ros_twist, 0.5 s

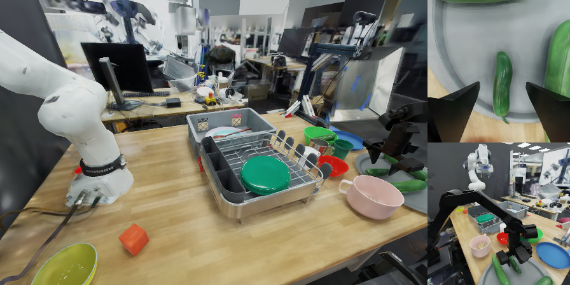R 347 -250 42, -4 -12 -99, -99 17 2, 68. Camera 47 571 519, 80 -25 -55, -30 -95 0

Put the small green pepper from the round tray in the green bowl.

twist: {linear: {x: -0.001, y: 0.001, z: -0.037}, angular: {x: 0.00, y: 0.01, z: 0.00}}
gripper: {position: 0.055}
